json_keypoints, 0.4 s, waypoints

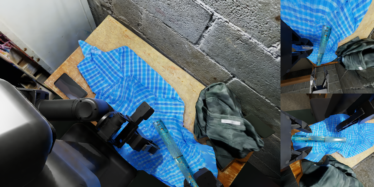R 241 -385 82, 13 38 -91, 95 -32 0, 57. L 231 -213 58, 16 -67 -72, -19 -74 65, 10. Camera 191 -170 947, 19 16 -97, 63 -77 0
{"right": {"points": [224.6, -430.7, 191.2, 203.9, -372.0, 81.5, 277.3, -397.1, 81.7]}, "left": {"points": [211.4, -131.7, 144.5, 228.0, -223.8, 67.9, 233.7, -201.4, 48.1]}}

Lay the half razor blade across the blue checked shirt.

{"right": {"points": [224.6, -430.8, 191.2, 203.9, -371.9, 81.5, 277.3, -397.1, 81.7]}, "left": {"points": [211.5, -183.0, 132.2, 224.2, -275.8, 56.2, 229.2, -258.9, 40.1]}}
